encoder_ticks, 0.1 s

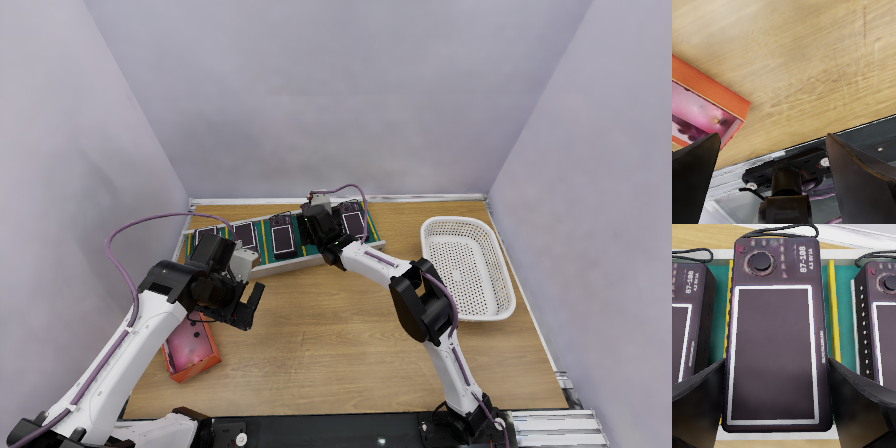R joints 37 131 103 -1 23 11, 536 21 111, 87 17 -46, 19 -98 1, 76. L joints -20 75 74 -70 2 3, 228 218 197, 30 -14 -94, -41 -91 0, 86. Camera -66 -8 887, 62 -3 -78, -5 -100 -1
2463,3541,3214,2041,2313,2173,76,1816,2899,2895,1250,2068,2085,86

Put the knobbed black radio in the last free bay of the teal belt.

2465,3560,3154,2145,2328,2169,61,1816,2899,2895,1250,2068,2085,86
